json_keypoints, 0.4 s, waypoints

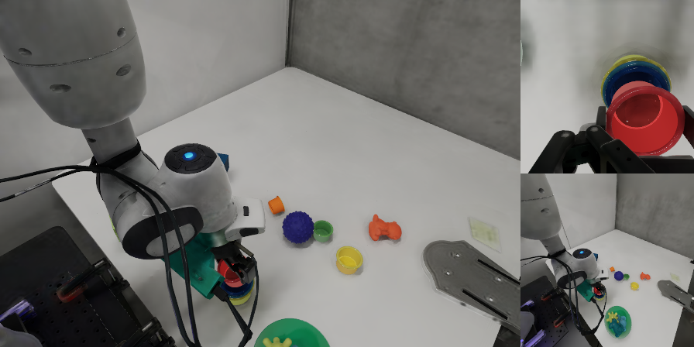R 405 -109 108, 13 -4 -99, -6 100 -5, 69. Camera 182 -392 731, 53 50 -69, 69 -72 1
{"arm": {"points": [389.3, -103.9, 227.1, 407.8, -152.9, 110.4, 402.4, -64.5, 106.1]}}

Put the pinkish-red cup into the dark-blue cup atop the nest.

{"arm": {"points": [388.7, -104.2, 221.8, 406.4, -133.3, 104.1, 403.0, -84.9, 101.7]}}
